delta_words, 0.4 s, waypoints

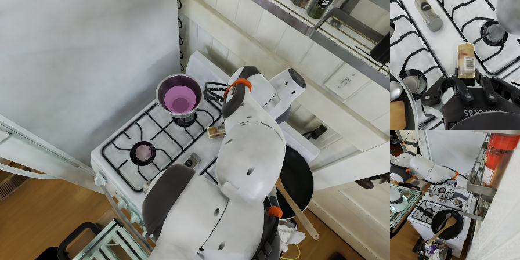R 135 853 346, -45 89 -8, -21 -1 98, 44. Camera 879, 1 93 37, 100 -1 0

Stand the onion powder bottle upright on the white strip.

R left 2 up 46 near 3 tipnear 1 close 40
